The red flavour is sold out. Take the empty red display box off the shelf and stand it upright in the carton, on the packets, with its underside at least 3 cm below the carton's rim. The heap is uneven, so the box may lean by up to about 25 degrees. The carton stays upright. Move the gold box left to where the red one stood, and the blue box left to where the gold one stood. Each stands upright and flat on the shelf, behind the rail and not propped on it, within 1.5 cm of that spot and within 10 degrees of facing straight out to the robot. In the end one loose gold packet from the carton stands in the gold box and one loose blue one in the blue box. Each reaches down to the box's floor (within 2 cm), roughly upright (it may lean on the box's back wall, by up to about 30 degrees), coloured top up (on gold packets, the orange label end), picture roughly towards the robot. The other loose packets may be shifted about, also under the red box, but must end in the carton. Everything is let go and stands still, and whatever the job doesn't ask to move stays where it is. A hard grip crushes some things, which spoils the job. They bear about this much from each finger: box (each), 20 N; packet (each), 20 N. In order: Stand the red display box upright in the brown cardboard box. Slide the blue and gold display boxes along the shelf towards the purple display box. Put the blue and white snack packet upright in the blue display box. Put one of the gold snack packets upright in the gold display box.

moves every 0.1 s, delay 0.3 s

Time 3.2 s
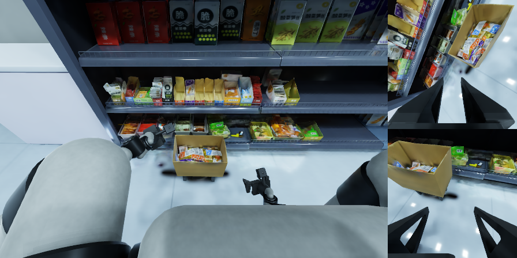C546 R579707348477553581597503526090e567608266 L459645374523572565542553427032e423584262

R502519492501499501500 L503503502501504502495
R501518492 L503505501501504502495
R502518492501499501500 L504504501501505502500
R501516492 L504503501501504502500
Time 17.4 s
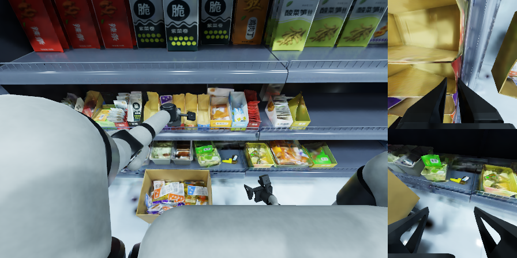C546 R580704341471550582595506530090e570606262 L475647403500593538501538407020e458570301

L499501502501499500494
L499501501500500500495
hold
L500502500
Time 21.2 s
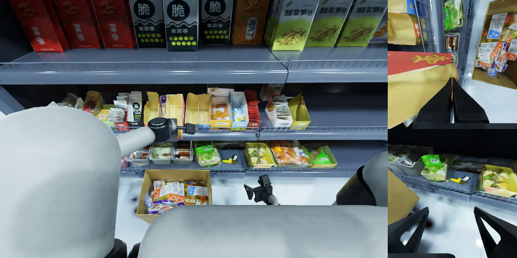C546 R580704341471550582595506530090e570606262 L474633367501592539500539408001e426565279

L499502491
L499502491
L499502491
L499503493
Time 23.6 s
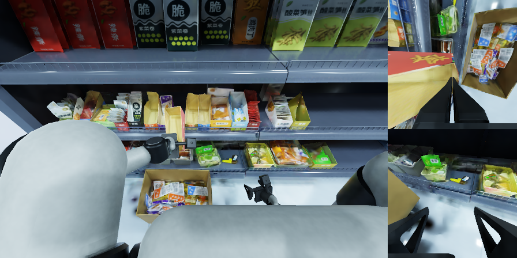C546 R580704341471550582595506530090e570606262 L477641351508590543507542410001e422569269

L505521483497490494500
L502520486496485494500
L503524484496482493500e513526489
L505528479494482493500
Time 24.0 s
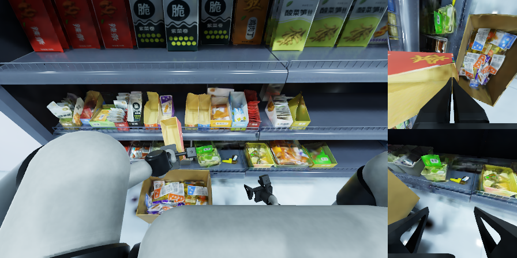C546 R580704341471550582595506530090e570606262 L478649344509590543521541411001e423576263

L503527481494482493500
L500527483495482493500
L503529479495482493500
L504531477494482493500
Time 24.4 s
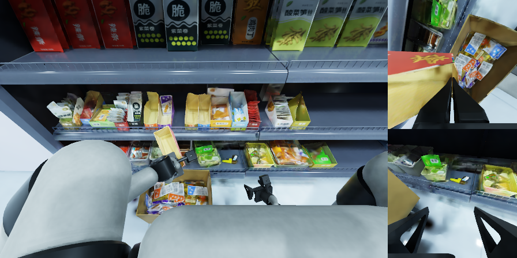C546 R580704341471550582595506530090e570606262 L479656338508592540542533415001e426583259

L504529479494482493500
L502528480494481493500
L503528480494481492500
L504529479494482492500
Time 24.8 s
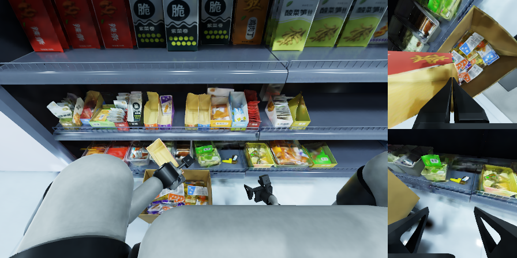C546 R580704341471550582595506530090e570606262 L478666330505594535567523429001e436596249

L503529479495482493500
L503529480495481493500
L504533483493484492500
L505536486492487492500
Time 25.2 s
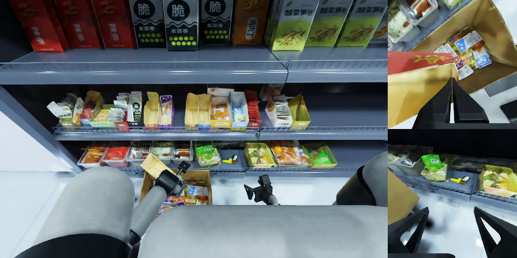C546 R580704341471550582595506530090e570606262 L478676323506595530584511447001e447604240

L503527492494491494500
L503526497494493494500
L504532498493494492500
L502536498492494492500
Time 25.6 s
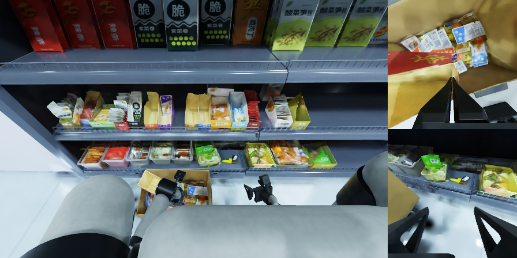C546 R580704341471550582595506530090e570606262 L478689315507598521594500465001e458608235

L502521503496496495500
L503517505497497495500
L503519504496497495500e501501519
L500521502496496495500
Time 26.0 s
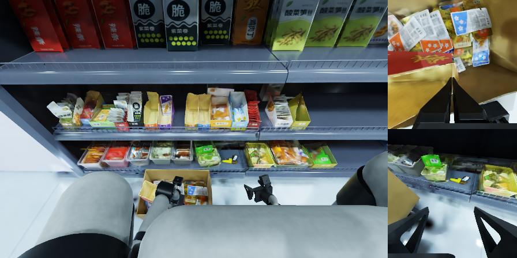C546 R580704341471550582595506530090e570606262 L478700312514598511596490473001e462609239

L501516504497497496500
L502510505498498497500
L503508505
L501508505500498498500
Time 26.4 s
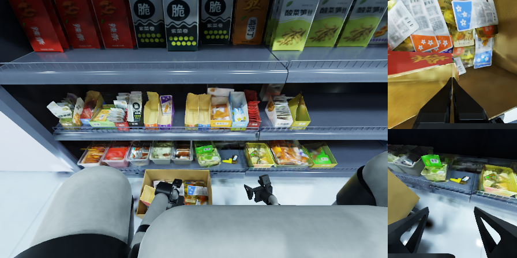C546 R580704341471550582595506530090e570606262 L478709311519598505596483479001e463610246

L500509502499498499500
L501508503499499499500
L502507504499499498500
L501508504
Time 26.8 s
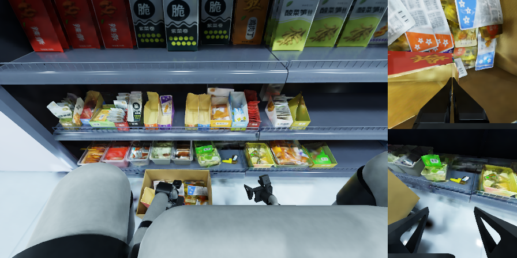C546 R580704341471550582595506530090e570606262 L479712311521598502596480481001e464609249

L501506502499499499500
L501504501
L500503500
L500503500
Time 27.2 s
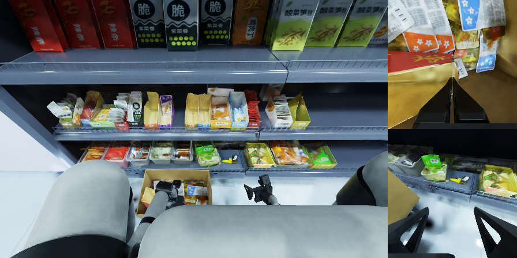C546 R580704341471550582595506530090e570606262 L479714312522598501596478483001e464609252

L500503500
L500503500
L500503500
L500503500
L500503500
L500503500
L500503500
L500503500
L500503500
L500503500
R501504499500499501500 L500503500500500499521
R502506498 L500503500500500499521
R503508497501499501500 L501488501501500500521
R504508497 L500472503502500501509
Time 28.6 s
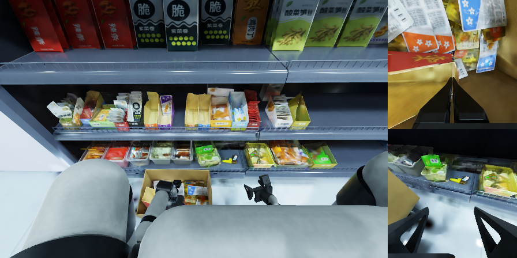C546 R580704341471550582595506530090e570606262 L479714312522598501596478483004e465609253

R503506498 L499480503503500501505
R503506497500499501500 L500484505506500502500
R502506497 L501478509510499504500
R503506497 L501472515512499504500
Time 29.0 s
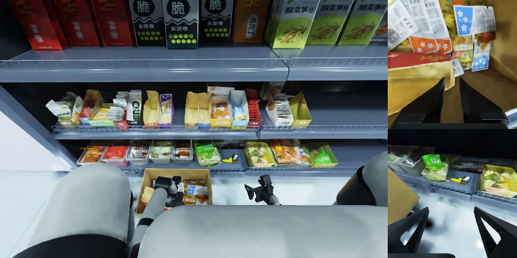C546 R581703341469549582595507531090e570606262 L479705314522597504596479483028e464610248

R503506497500499501500 L501472516512499504500
R503506498 L499471518512499505500
R504506497 L500474516512499505500
R503506497501499500500 L501476518510500504500
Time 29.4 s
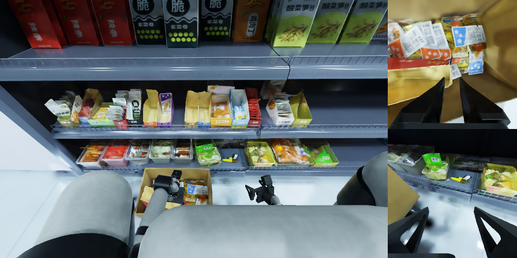C546 R583701338467548581594508533090e573605260 L482692316518597517597485482028e466609237

R502506497 L504475522509501502500
R503507496 L503473527510501502500
R502506496 L500482519507500502500
R502505498500499501500 L503483520506501501500
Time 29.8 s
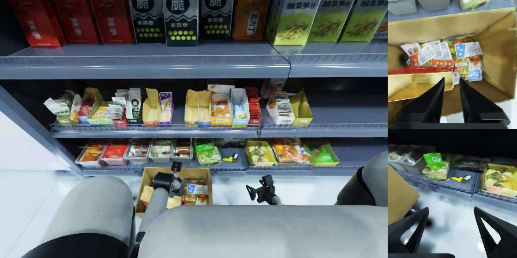C545 R584704344466548581593508535090e574608266 L483684329513594532598493482028e468612239

R502506497 L504480525506501500500
R503506497 L504474534508502500500
R503505498 L502480525505501500500
R503505498501499501500 L504481524505501500500
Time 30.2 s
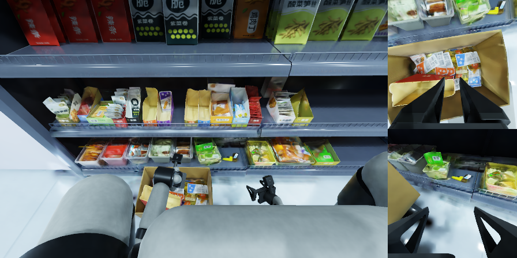C545 R584704343465547581593508536090e575608265 L483675337511591539598496480028e468612241

R502505497 L506479527506501500500
R503506497 L507476532507502500500e494504523
R502505497 L504481525505502500500e494502518
R502505497500499501500 L504482525505502500500
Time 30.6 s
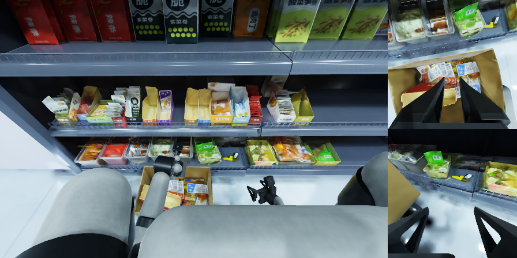C546 R585706339464547581593509537090e575611262 L484669343512588546598498479028e467615244

R503506497 L504483525505501500500
R503506497 L507479529506502499500
R502505497 L505482524506502500500
R502505497500499501500 L505483523505502500500
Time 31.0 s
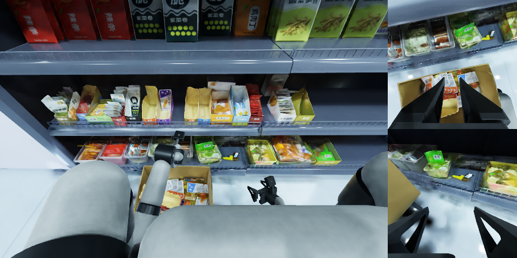C546 R583702336463546581593509537090e573607259 L483656351512584552597500477028e464610249

R502506496 L506480527506502500500
R503507496 L507476532507502499500
R502505497 L505481524506502499500
R502505497501499501500 L506482524505502499500
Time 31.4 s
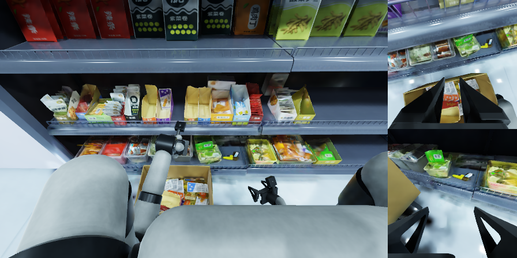C546 R584702336462546580592510538090e574607259 L485647362513581558597502475028e464609256

R502506496 L506480527505502500500
R503507496 L507475532507502500500
R502506496 L506480524506502500500
R502505497 L507483522505502499500
